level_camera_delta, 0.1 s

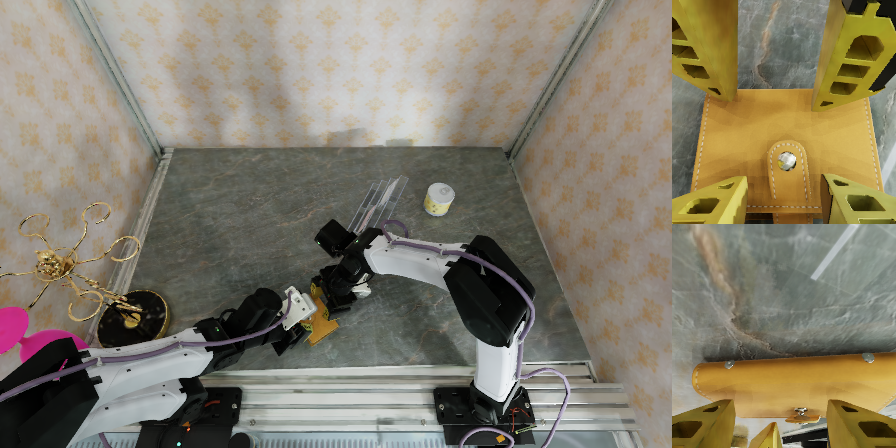R -21 799 308, -45 87 -21, 45 1 -89, 43. L -60 799 273, 59 70 40, 57 0 -82, 32. Camera 829, 2 83 56, 100 -2 0

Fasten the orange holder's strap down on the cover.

R505459505501500501501 L502482504502500498499
